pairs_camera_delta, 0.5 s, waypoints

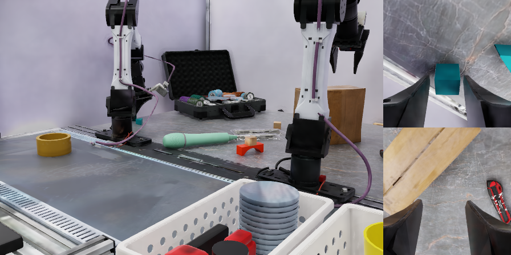R 431 -169 1186, 28 69 67, 87 11 -48, 49. L -221 -45 1603, 17 96 23, 7 22 -97, 39. Camera 339, 0 -97 -23

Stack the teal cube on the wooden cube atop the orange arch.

R: position x=+0 y=+0 z=+0 rotation rx=-0.1 ry=+0.0 rz=+0.0 | L: position x=+0 y=-19 z=-4 rotation rx=+0.2 ry=+0.0 rz=+0.0 grip=-39
